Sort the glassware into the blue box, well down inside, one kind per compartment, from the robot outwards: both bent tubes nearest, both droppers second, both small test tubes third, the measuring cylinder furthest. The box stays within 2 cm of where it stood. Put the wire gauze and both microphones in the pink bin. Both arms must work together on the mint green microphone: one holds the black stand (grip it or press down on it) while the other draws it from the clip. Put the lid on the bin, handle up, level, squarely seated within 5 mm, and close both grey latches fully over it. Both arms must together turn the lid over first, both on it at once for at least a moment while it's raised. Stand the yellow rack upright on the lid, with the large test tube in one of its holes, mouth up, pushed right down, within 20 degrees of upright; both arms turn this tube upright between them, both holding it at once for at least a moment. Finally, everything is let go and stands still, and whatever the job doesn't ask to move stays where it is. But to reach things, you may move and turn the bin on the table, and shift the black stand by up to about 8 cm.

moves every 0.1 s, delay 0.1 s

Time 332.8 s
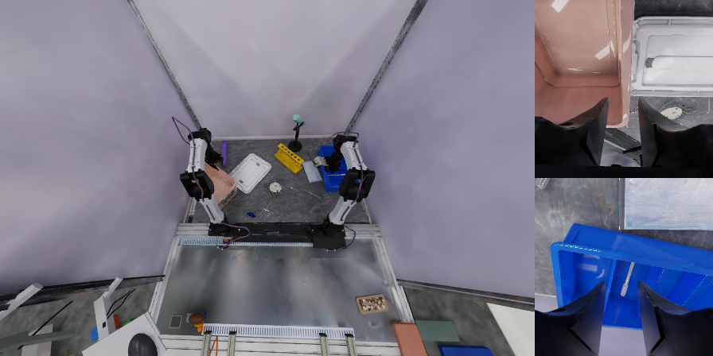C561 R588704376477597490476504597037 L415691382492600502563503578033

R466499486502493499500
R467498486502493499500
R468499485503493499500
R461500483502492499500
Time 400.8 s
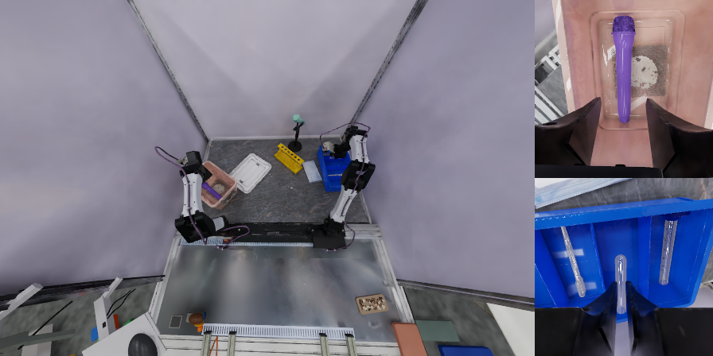C561 R604706404466593516502484599010 L395688359454582532563505578050

R515529511497494503490
R509540503495495504490
R503533500496496504490
R502540500496497504490
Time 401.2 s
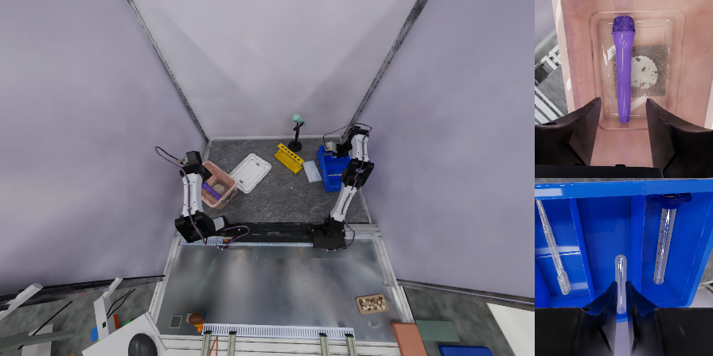C561 R610712408466593514499485599010 L395688359454582532563505578050

R500542501496497504490
R500544502496498504490
R500535503497498504490
R501532502497498504490
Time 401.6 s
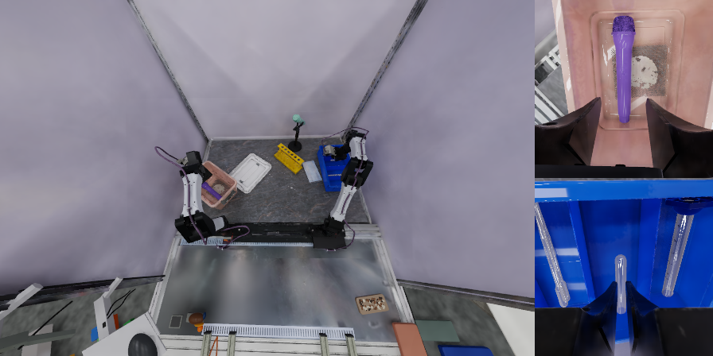C561 R610720407465593511498488599010 L395688359454582532563505578050

R501528501497498504490
R500529500497498504490
R499530499497499504490
R499529498497499504490
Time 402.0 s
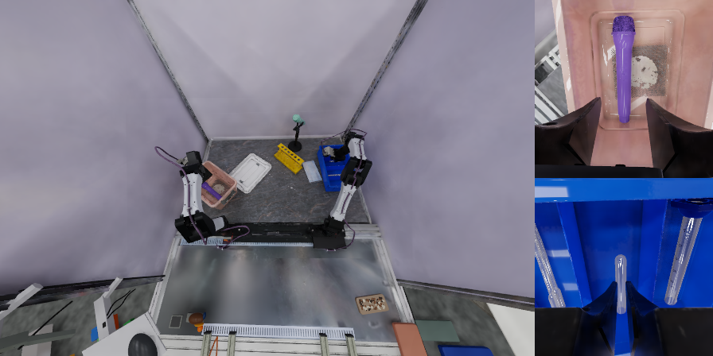C561 R610724408465593510497488599010 L395688359454582532563505578050

R499524498497499504490
R500522499497499504490
R499523499497499504490
R499524498497499504490
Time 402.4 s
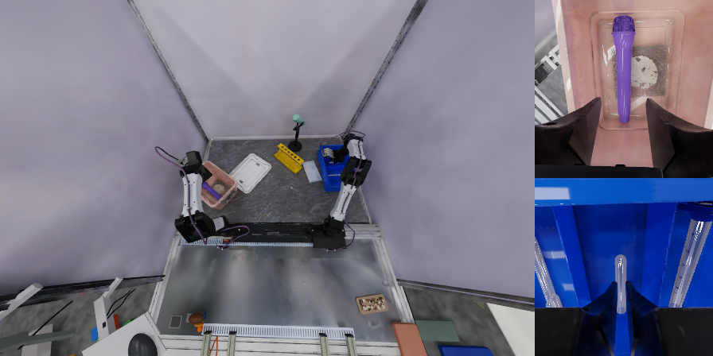C561 R610728408465593509497489599010 L395688359454582532563505578050

R499522498497499504490
R499520497497499504490
R499518497497499504490
R499517497497499504490
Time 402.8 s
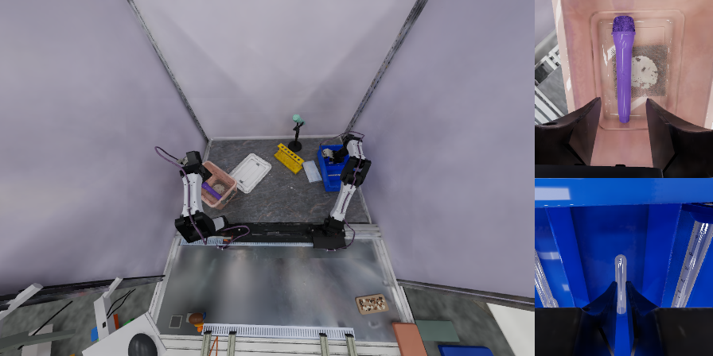C561 R610729408465593509497489599010 L395688359454582532563505578050

R499517496497499504490
R499517496497499504490
R498514497497499503490
R499509498498499502490
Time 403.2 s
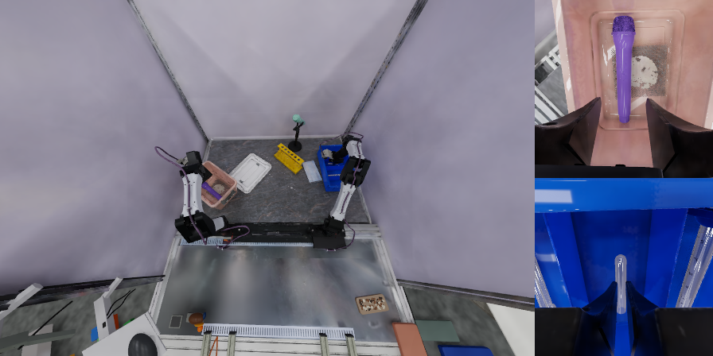C561 R609732408463593507497491600010 L395688359454582532563505578050

R500502499
R500498499
R500496500
R500497500
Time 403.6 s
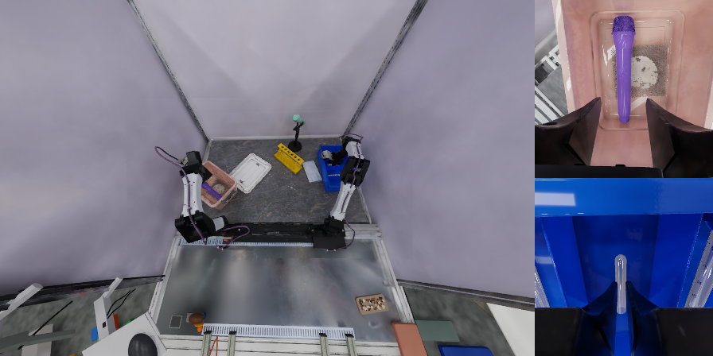C561 R609734408461592506496492600010 L395688359454582532563505578050

R500497500
R500497500
R500497500
R500497500
R500497500
R500497501
R501497501
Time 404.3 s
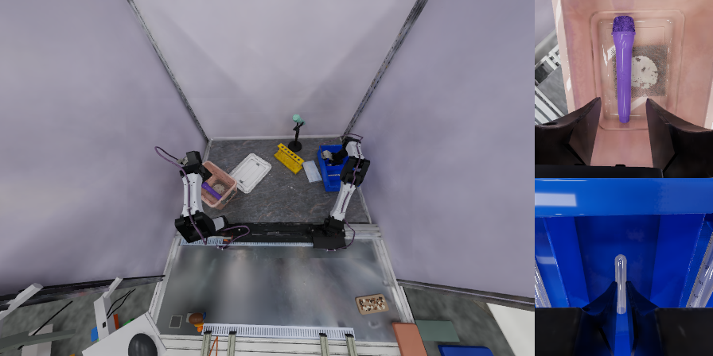C561 R609734407461592505496493600010 L395688359454582532563505578050

R501497501
R501497501501500500514
R501497502501500500507
R501497502501500500506
R500497502
R500498501
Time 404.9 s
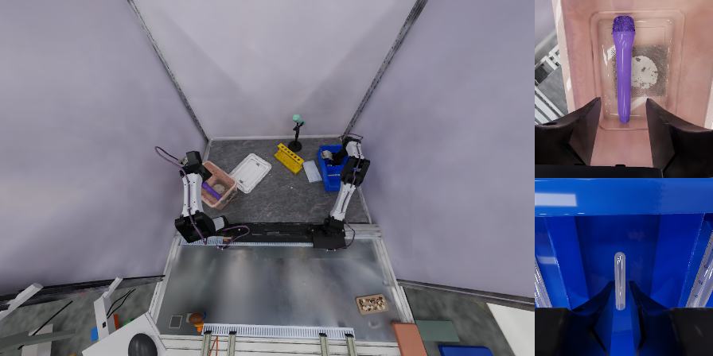C561 R609734407461592506496492600017 L395688359454582532563505578050

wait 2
R500487500502500500500
R500476500503500499500
R500454500505500499500
R500433501507500498500
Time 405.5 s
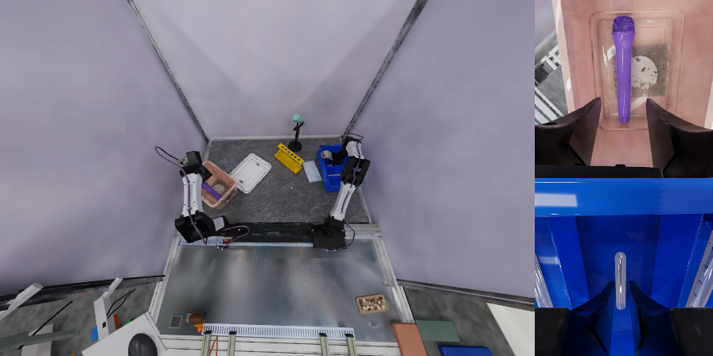C561 R609733407461592505496493600017 L395688359454582532563505578050

R492421497507501498514
R482421488505502499514
R469444476499505501511
R460466471495507502500
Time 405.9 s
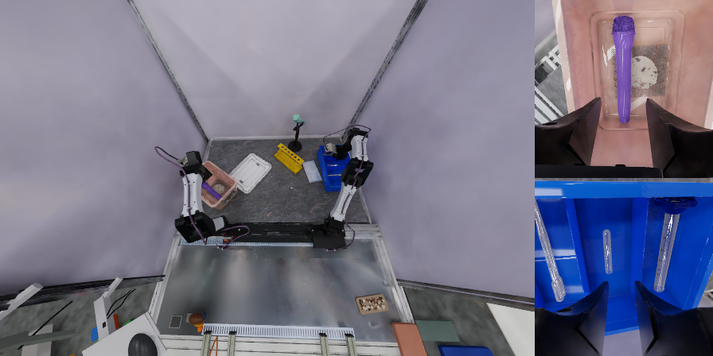C561 R609712408464592514497484599031 L395688359454582532563505578050

R452484470492508503500
R463498476492507503500
R467501479493508503500
R469500479493509502500
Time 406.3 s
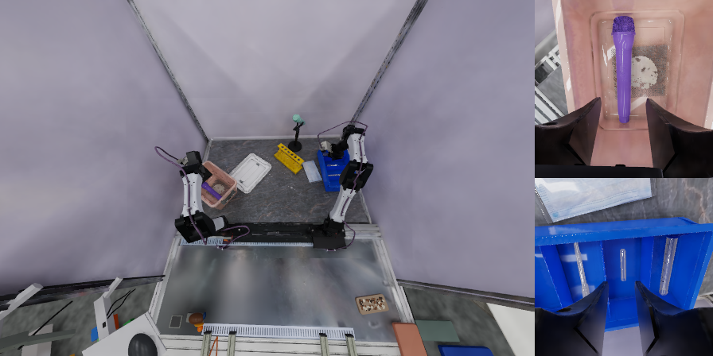C561 R596704401462592511499488599031 L395688359454582532563505578050

R464498476494510502500
R469495484497508501500
R468496484498508500500
R469499484499510500500
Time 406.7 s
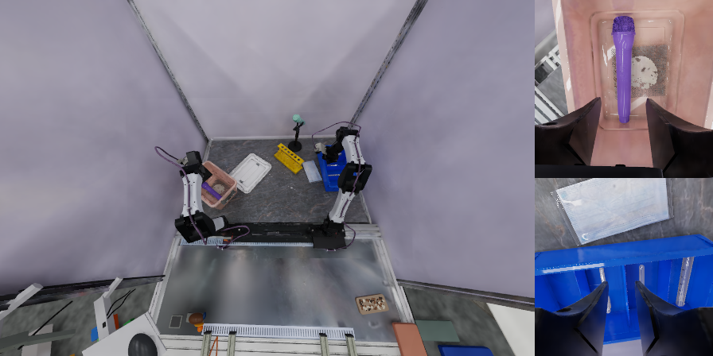C561 R587703394461592507505495600031 L395688359454582532563505578050

R463503479497511500500
R470502485498509500500
R471500487500509499500
R472503486500510499500
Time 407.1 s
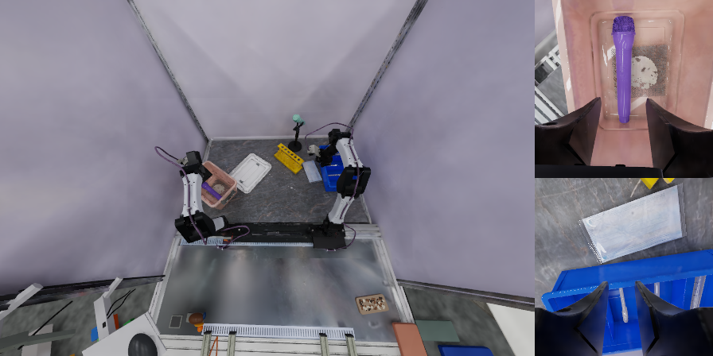C561 R576702387460591506510498600031 L395688359454582532563505578050

R466506480499511499500
R472503486500508498500
R473504488500509498500
R474507488500511498500
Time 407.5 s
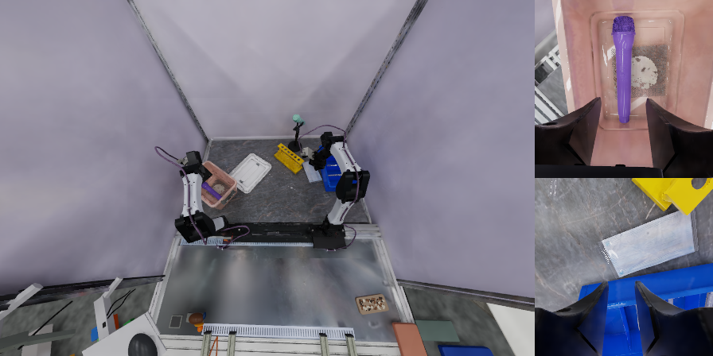C561 R565702381459591506514500599031 L395688359454582532563505578050

R468513482499512498500
R474510487500510498500
R476514490501510498500
R478521493501512498500
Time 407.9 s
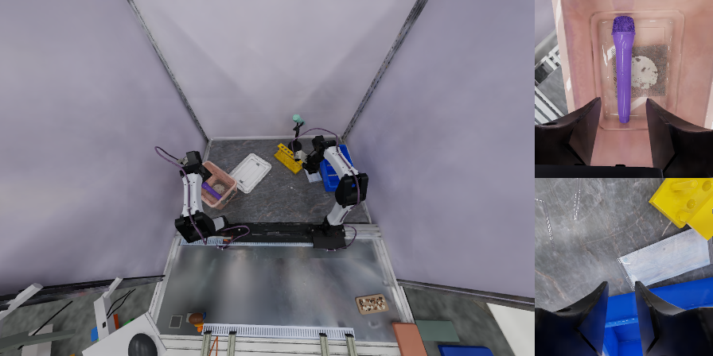C561 R556703375459591505519503598031 L395688359454582532563505578050

R474530488500512498500
R478524492501510498500
R478523495503510498500
R479524497504511499500
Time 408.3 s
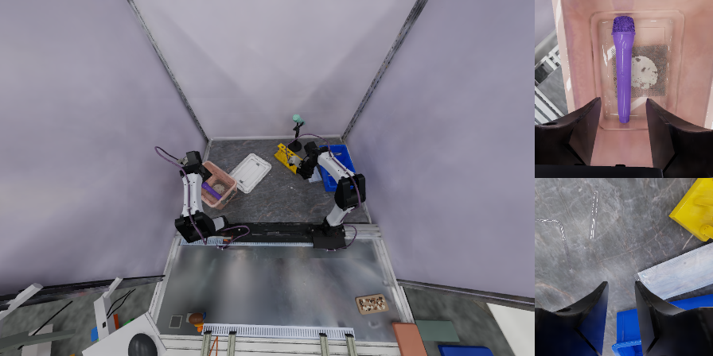C561 R548710369461592504524506597031 L395688359454582532563505578050

R475530493503511499500
R472532491502511499500
R474529495503511499500
R478525498504511499500
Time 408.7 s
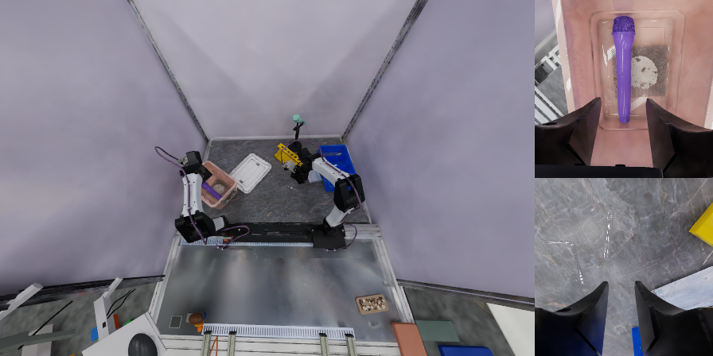C561 R541718364461592505529507595031 L395688359454582532563505578050

R485520502504510499500
R490519503503509499500
R493519503503508499500
R494521501502506498500
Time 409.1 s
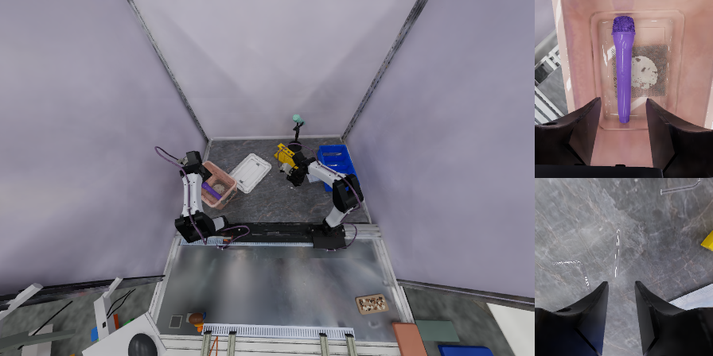C561 R535722363461592508535506594031 L395688359454582532563505578050

R494521499502505498500
R494520500502505498500
R497519501501505497500
R499519502501504497500
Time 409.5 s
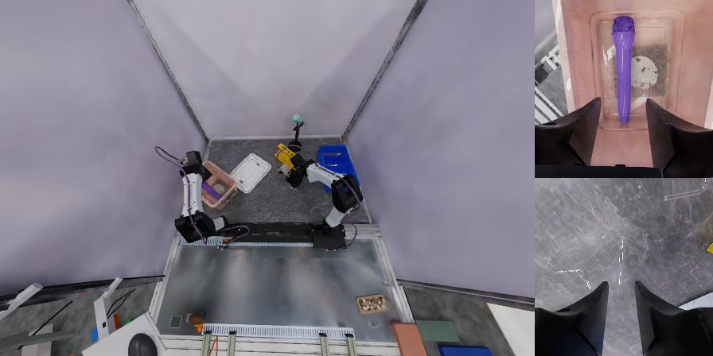C561 R533724362461591510537506593031 L395688359454582532563505578050

R501521503501504497500
R501523502501503497500
R502521501501503497500
R502518502501503497500
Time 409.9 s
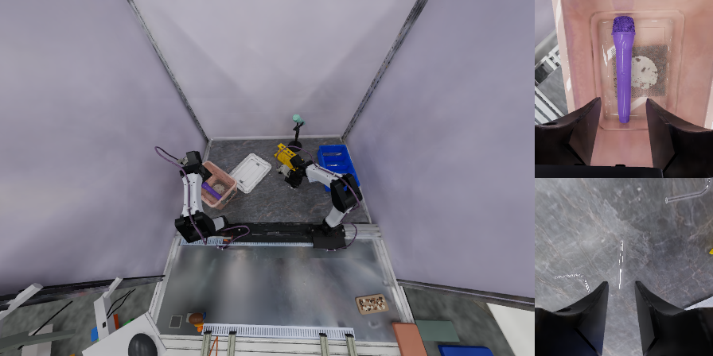C561 R533726362461591510537506593031 L395688359454582532563505578050

R502515502501503497500
R501514502501503497500
R502514501501503497500
R502514501501503497500
